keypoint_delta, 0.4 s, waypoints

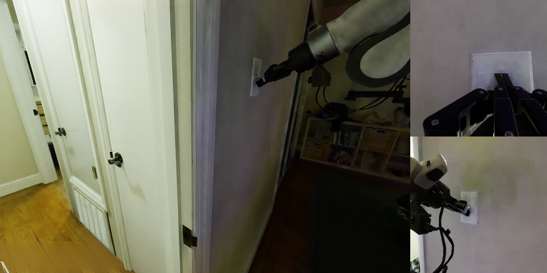R 196 0 618, -61 51 60, -70 0 -71, 0. Camera 317, 1 31 95, 100 -2 0

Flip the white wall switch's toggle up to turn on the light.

R498482502499497502499497502
